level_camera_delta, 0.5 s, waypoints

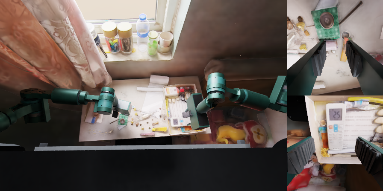R 241 728 157, 0 100 -1, -7 1 100, 65. L -142 786 208, -1 100 0, -97 -1 25, 31. Base. Head 0 68. Camera 856, 0 93 37, 100 0 0

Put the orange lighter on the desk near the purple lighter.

R500500500500500500499 L488515558500512499500 B500500500 E500500
